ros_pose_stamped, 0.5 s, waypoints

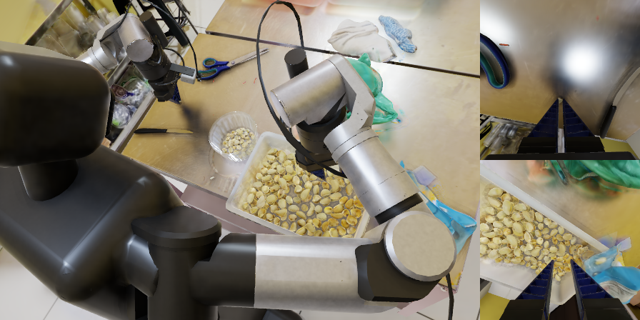R 306 -268 94, 0 0 -100, 60 -80 0, 35. L 393 298 12, 1 0 -100, -94 -34 -1, 10. Camera 29 -436 814, 27 46 -85, 48 -83 -29
right_pose: {position: {x: 0.3064, y: -0.2680, z: 0.0941}, orientation: {x: 0.948, y: 0.317, z: 0.001, w: 0.001}}
right_gripper: {position: 0.0348}
left_pose: {position: {x: 0.3929, y: 0.2978, z: 0.0123}, orientation: {x: -0.819, y: 0.574, z: -0.004, w: 0.001}}
left_gripper: {position: 0.0104}

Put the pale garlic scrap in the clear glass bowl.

right_pose: {position: {x: 0.3063, y: -0.2673, z: 0.0939}, orientation: {x: 0.948, y: 0.318, z: 0.001, w: 0.000}}
right_gripper: {position: 0.0347}
left_pose: {position: {x: 0.3772, y: 0.2286, z: 0.0869}, orientation: {x: -0.906, y: 0.424, z: -0.003, w: 0.004}}
left_gripper: {position: 0.0002}
